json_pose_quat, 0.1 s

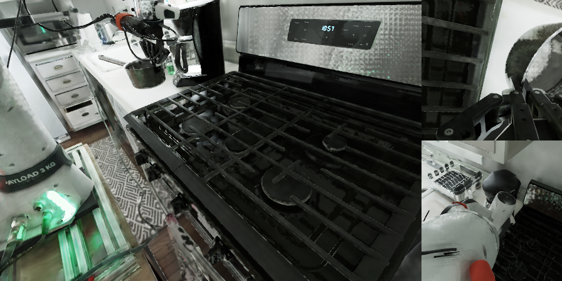R 413 229 145, -7 24 -97, -21 95 25, 6. Camera 128 -504 367, 43 67 -60, 78 -61 -12
{"arm": {"position": [0.413, 0.229, 0.145], "rotation": [0.023, 0.109, -0.986, -0.123], "gripper": 0.006}}

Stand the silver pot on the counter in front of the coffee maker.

{"arm": {"position": [0.407, 0.315, 0.139], "rotation": [0.022, 0.155, -0.979, -0.133], "gripper": 0.000}}
